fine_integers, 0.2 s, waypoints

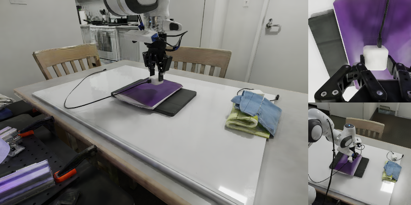R 556 -65 94, -1 0 -100, 16 99 0, 45. Camera 43 -451 312, 70 55 -46, 61 -79 -1
55561,-6545,9386,-2545,-31207,3,4512

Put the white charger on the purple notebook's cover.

56473,-2939,9565,-1732,-31325,-39,545
